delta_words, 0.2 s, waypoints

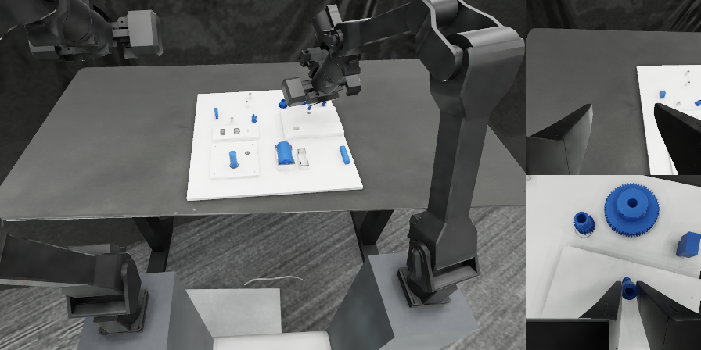R 119 469 647, -19 88 43, 94 4 32, 9. L -256 257 509, -5 66 75, 100 -1 7, 49. Camera 533, -1 76 65, 100 1 0

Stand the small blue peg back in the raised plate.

R down 6 tipaway 0 close 7 L right 0 tipaway 0 open 1
